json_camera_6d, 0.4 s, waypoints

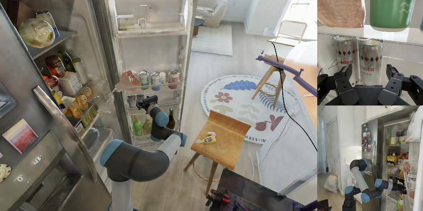R -109 -42 1189, -46 -43 78, 88 -33 34, 66. Camera 1797, 0 -72 -69
{"arm": {"position": [-0.109, -0.042, 1.189], "rotation": [-0.110, -0.840, -0.532, 0.881, -0.330, 0.339], "gripper": 0.066}}

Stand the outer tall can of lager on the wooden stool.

{"arm": {"position": [-0.126, -0.061, 1.223], "rotation": [-0.113, -0.841, -0.529, 0.875, -0.336, 0.348], "gripper": 0.066}}
